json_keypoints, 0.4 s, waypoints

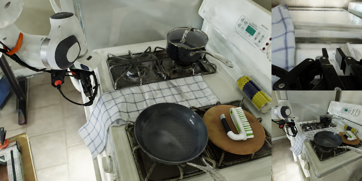R 400 269 -36, 10 -3 -99, 20 98 -1, 23. Camera 273 -395 603, 32 65 -69, 90 -44 0
{"arm": {"points": [387.8, 272.0, 83.5, 395.6, 248.1, -35.8, 404.1, 289.9, -36.0]}}

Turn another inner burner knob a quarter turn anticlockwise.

{"arm": {"points": [387.1, 276.4, 82.9, 394.6, 252.7, -36.4, 402.9, 294.1, -36.6]}}
